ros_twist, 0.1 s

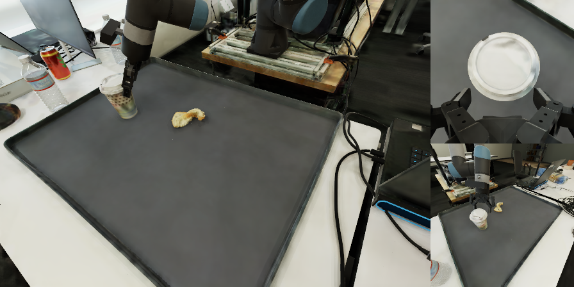R 559 -197 105, 28 -37 -89, -79 -62 1, 85. Camera 874 370 454, -53 -43 -73, -57 82 -7

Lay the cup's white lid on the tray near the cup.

twist: {linear: {x: 0.006, y: -0.003, z: 0.018}, angular: {x: 0.52, y: 0.43, z: 0.02}}
gripper: {position: 0.085}
